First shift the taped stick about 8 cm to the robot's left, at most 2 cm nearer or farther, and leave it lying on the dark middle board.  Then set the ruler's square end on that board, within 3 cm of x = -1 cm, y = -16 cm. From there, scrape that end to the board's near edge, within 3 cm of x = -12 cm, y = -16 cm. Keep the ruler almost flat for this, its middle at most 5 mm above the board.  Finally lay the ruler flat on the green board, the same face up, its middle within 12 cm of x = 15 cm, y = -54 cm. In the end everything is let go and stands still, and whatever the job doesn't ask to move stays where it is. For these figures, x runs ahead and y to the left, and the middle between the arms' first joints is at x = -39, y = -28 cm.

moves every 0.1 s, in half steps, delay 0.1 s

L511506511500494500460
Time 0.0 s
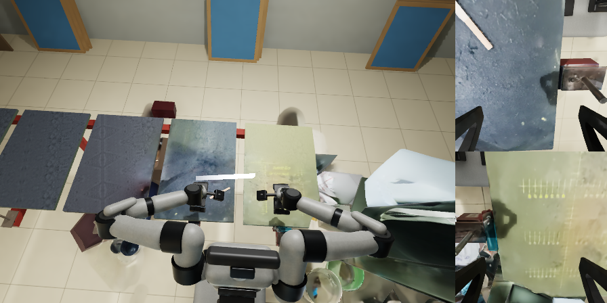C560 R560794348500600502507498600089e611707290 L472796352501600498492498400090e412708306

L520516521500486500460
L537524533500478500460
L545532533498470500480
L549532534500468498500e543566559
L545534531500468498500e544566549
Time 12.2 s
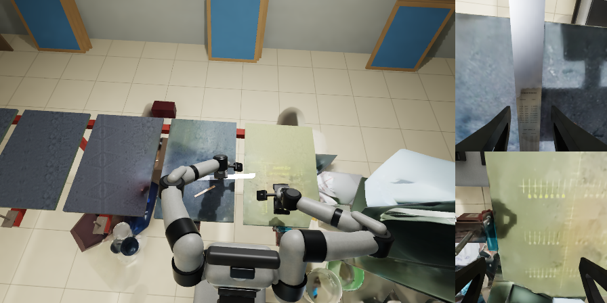C560 R560794348500600502507498600089e611707290 L494821395500600499504499400038e453721339

L498512502
L500510502
L498510504
L496510504
L498506504
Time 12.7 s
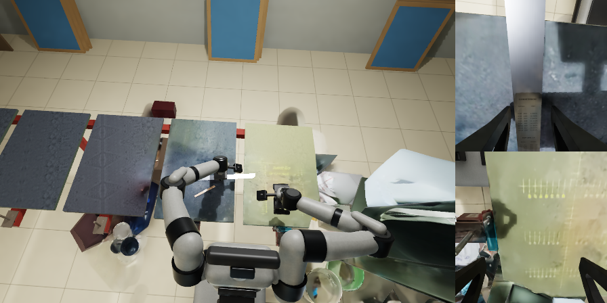C560 R560794348500600502507498600089e611707290 L494824395500600499504499400038e453722339

L500502504
L500500506
L498500506
L498500506
hold
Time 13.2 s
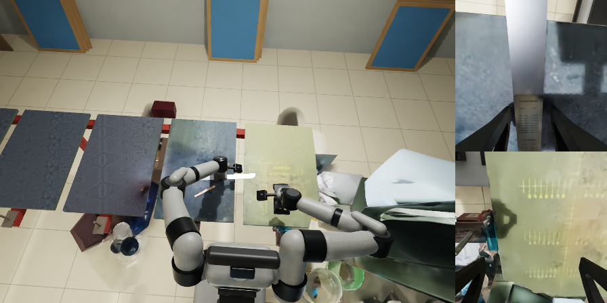C560 R560794348500600502507498600089e611707290 L494825395500600500504500400038e453723339

hold
hold
L500500500500500500495
L500500500500500500495
L500500500500500500490
L500500500500500500490
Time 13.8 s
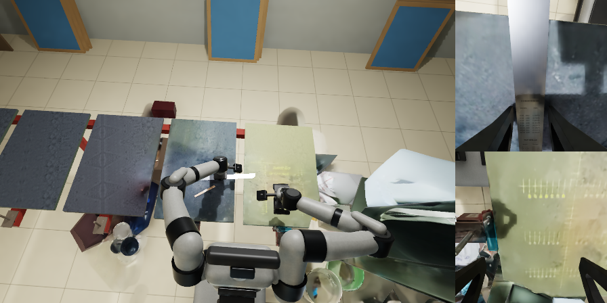C560 R560794348500600502507498600089e611707290 L494825396500600500504500400031e453723339

L500500500500500500490
L500500500500500500490
L500500500500500500495
L500500500500500500495
L500500500500500500495
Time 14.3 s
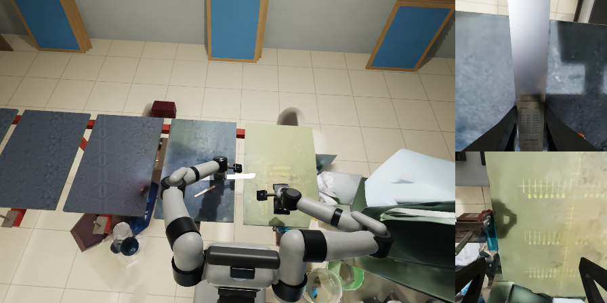C560 R560794348500600502507498600089e611707290 L494825396500600500504500400025e453723339

L500500500500500500505
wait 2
L500488500
L500476500
L515466483
L524456472500502500500
L537470461500506500500
L540488453500506500500
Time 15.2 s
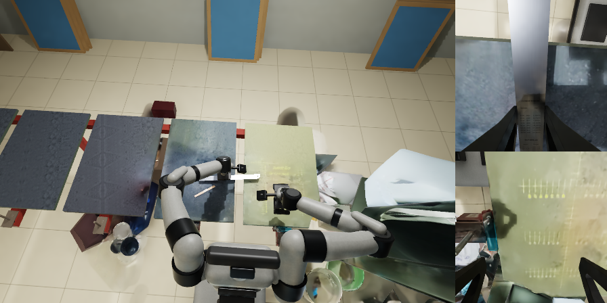C560 R560794348500600502507498600089e611707290 L500819392502600500501500400025e452720339

L535496455500506500500
L538500453498506498500
L542502451498506498500
L546502450500508498500
L540512453498506498500
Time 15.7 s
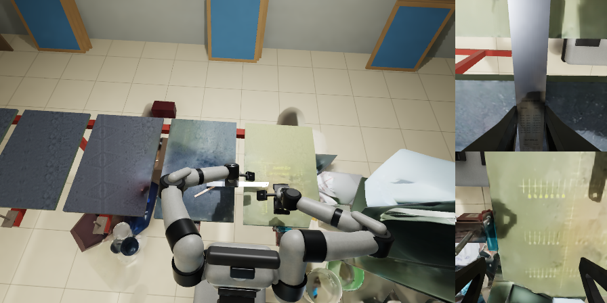C560 R560794348500600502507498600089e611707290 L511817382504600502495502400025e453719339

L529518462
L522518468498502502500
L520514472
L514510477498502500500
L509512483
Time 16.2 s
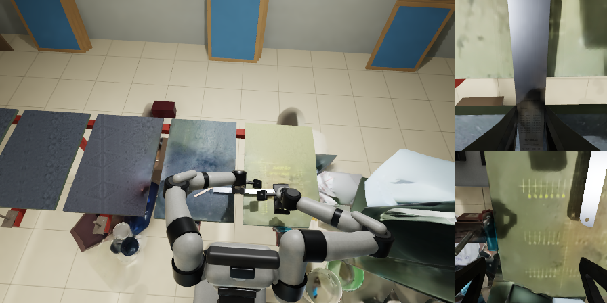C560 R560794348500600502507498600089e611707290 L518820375505600501493502400025e456723340

L501514488
L501514488
L499512492
L498512494
L500510494
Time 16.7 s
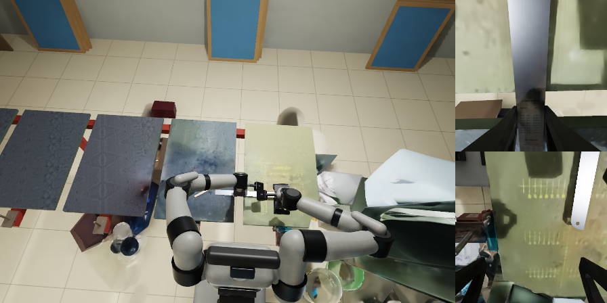C560 R560794348500600502507498600089e611707290 L520823372506600500492501400025e457726340

L499512492
L499512490
L495508492
L494506494
L494504496
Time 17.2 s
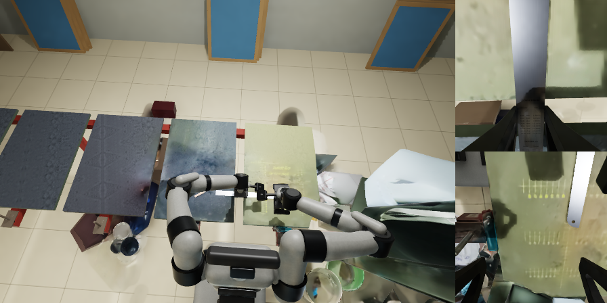C560 R560794348500600502507498600089e611707290 L521824372506600500492501400025e457727340

L494504496
L494504496
L494504496
L494504496
L494504496
L494504496
L496504496
L496502496
L496502496
L498502496
L500502496
L500502496
L500502496
hold
L500502496
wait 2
L498502496
hold
L499502490
L499502482
L496502474
L495502466498500496500
L497502462
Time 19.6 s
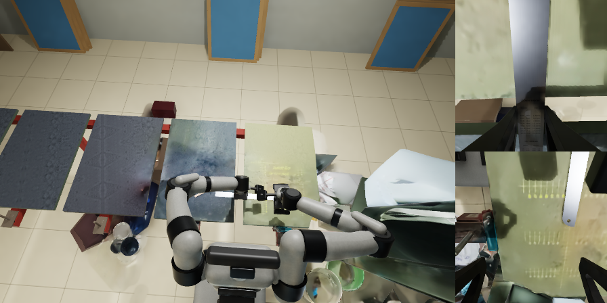C560 R560794348500600502507498600089e611707290 L520824369505600502491502400025e457727339

L497502460
L499502460498498496500
L499502458
L497502460
L497502460496500496500
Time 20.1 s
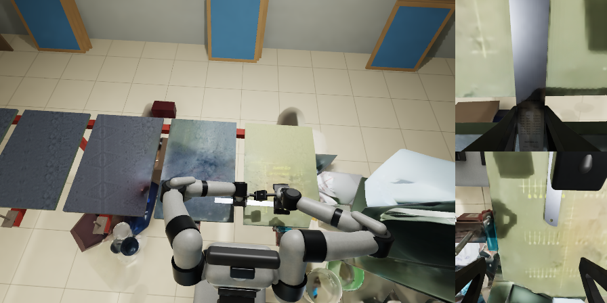C560 R560794348500600502507498600089e611707290 L519825361507600502492503400025e452729338

L497502460496500496500
L497502458
L497502458496498496500
L499502458
L497502460
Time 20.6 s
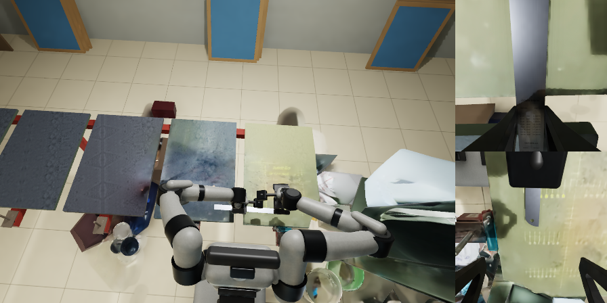C560 R560794348500600502507498600089e611707290 L519825352509600501492502400025e449731336

L497502458498500496500
L497502462
L496502470
L498502478
L499502482
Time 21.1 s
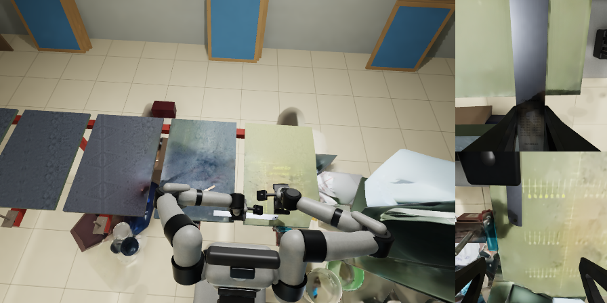C560 R560794348500600502507498600089e611707290 L518825345510599502491503400025e446734335

L497484488
L497470492
L502472502
L507482511
L507488513
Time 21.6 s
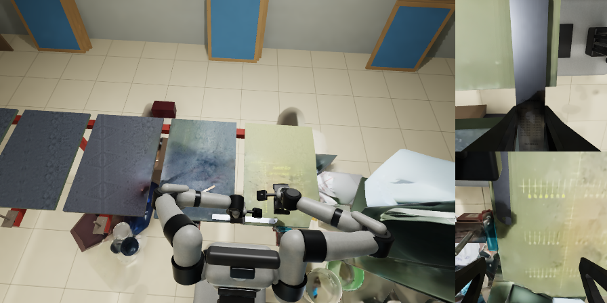C560 R560794348500600502507498600089e611707290 L517823340509600498491499400025e444734334

L507488513
L507488513
L507488513
L507490509
L504494504
L502496502
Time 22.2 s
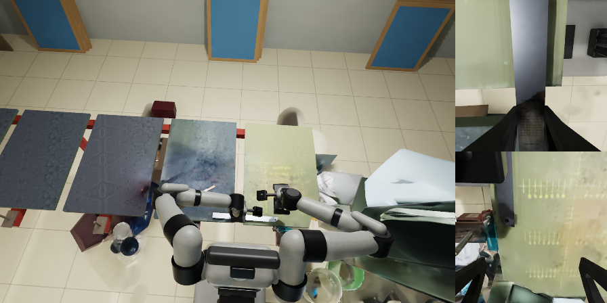C560 R560794348500600502507498600089e611707290 L517822342510600499492500400025e444733334

hold
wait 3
L504490520
L503482538
L511480561
L517486569
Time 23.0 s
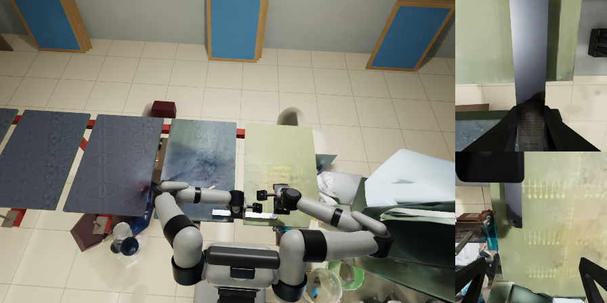C560 R560794348500600502507498600089e611707290 L517820346509600499492500400025e445730335

L523488564
L529492562
L531498564
L534500570504502498500
L525498542
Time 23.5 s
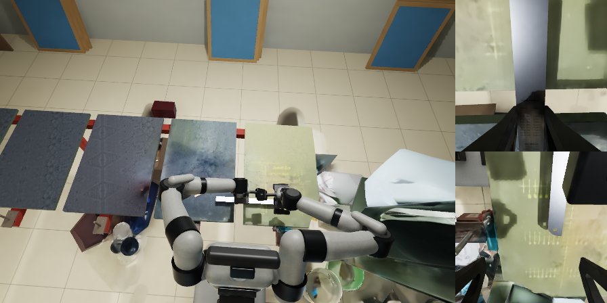C560 R560794348500600502507498600089e611707290 L522818363510600500493500400025e453725339

L535500533
L547502540
L558498554504502498500
L542496529
L548500518
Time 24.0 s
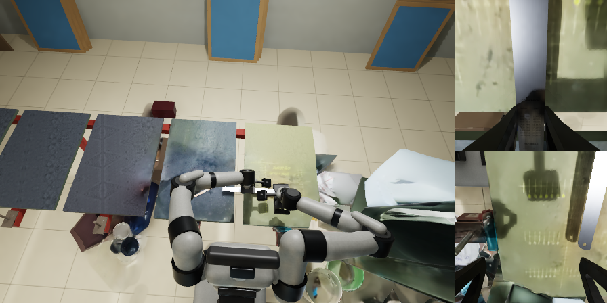C560 R560794348500600502507498600089e611707290 L531818375510599502493503400025e463725341

L560502523500502498500
L577500530504502498500
L557500508
L558504499
L563506509
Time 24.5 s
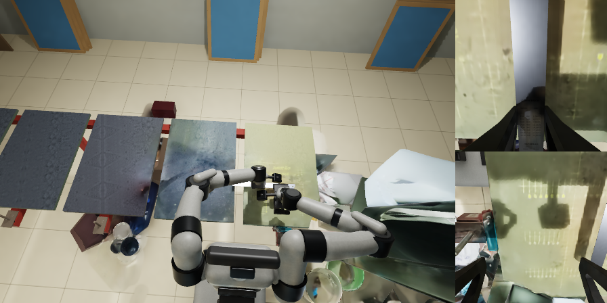C560 R560794348500600502507498600089e611707290 L543817382511599505493505400025e475727341

L577502514502502498500e573518490
L564498499500504496500e548516492
L554506494
L544514505
L545514507
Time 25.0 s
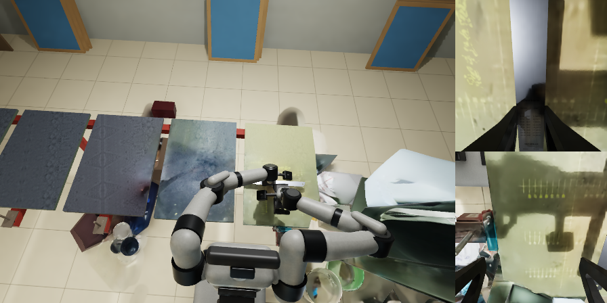C560 R560794348500600502507498600089e611707290 L556817386511599506493506400025e489729339

L552508496
L546504492
L528510494
L516516495
L512518495
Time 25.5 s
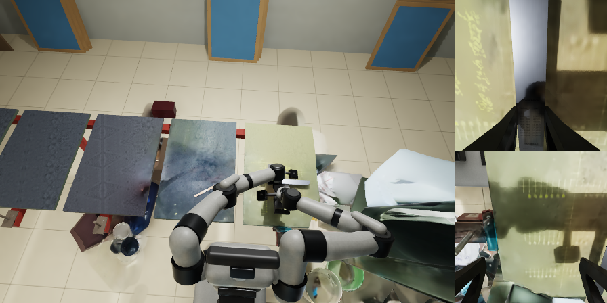C560 R560794348500600502507498600089e611707290 L563819387512599506493507400025e499729336

L512516495
L513512493
L511512491
L509512493e506512496
L510512495
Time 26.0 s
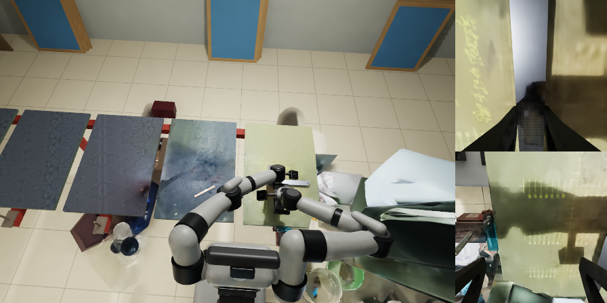C560 R560794348500600502507498600089e611707290 L565822388511599506493507400025e503730334

L505510492
L507504489
L506502494
L504502496
L504504496
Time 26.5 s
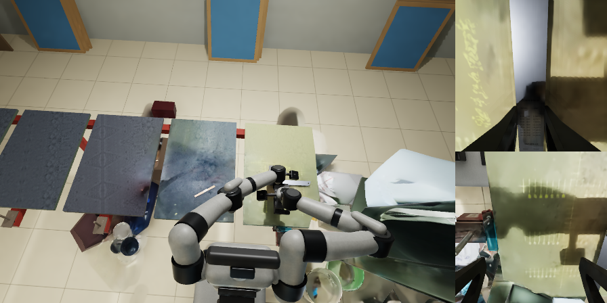C560 R560794348500600502507498600089e611707290 L565823388512599505493506400025e504732334

L504502494
L502500496
hold
hold
L498500500500500500527
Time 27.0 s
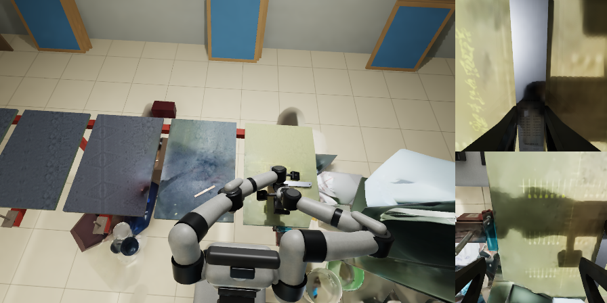C560 R560794348500600502507498600089e611707290 L567823387513599505492506400025e504732334

L498498502500500500527
L496488502500500500517
L496478500
L488452503
L480434502
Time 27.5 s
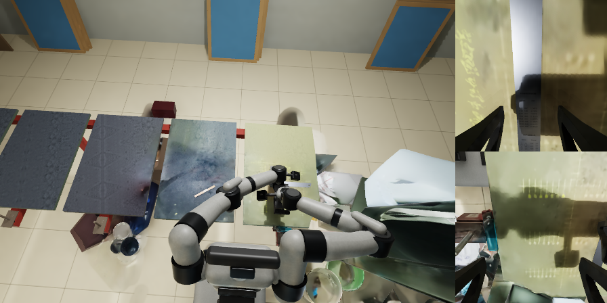C560 R560794348500600502507498600089e611707290 L567820386513599504492505400050e501731335

L468432507
L459440509
L469468508e463492513
L483488509e484502505
L496502500
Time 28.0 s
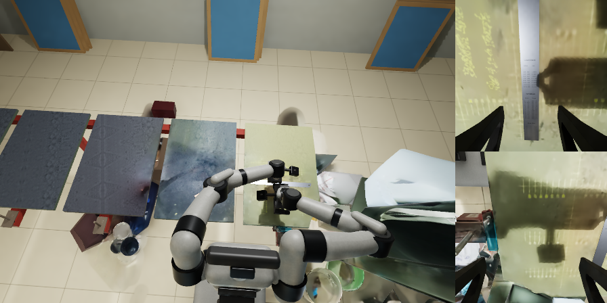C560 R560794348500600502507498600089e611707290 L561807386512599505492506401050e491725340

L500502496
hold
hold
hold
hold
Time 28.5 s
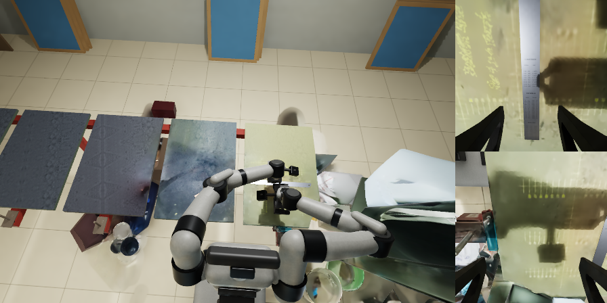C560 R560794348500600502507498600089e611707290 L561807386512599505492506401050e491726340

hold
hold
hold
hold
hold
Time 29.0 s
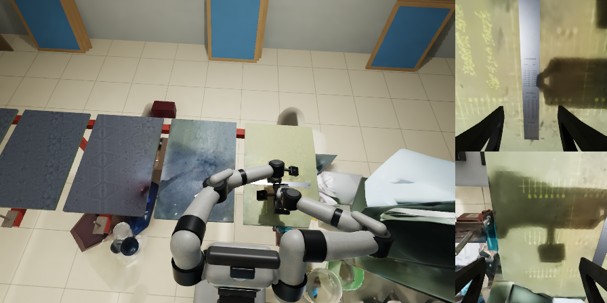C560 R560794348500600502507498600089e611707290 L561807386512599505492506401050e490726340

hold
hold
hold
hold
hold
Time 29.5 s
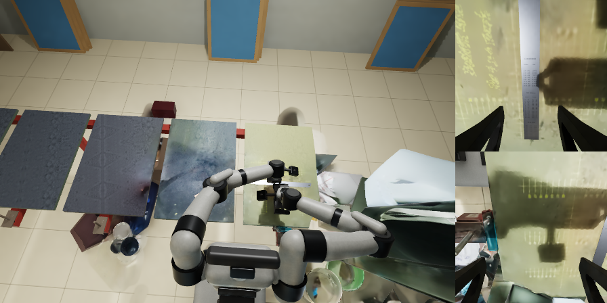C560 R560794348500600502507498600089e611707290 L561807386512599505492506401050e490726340

done
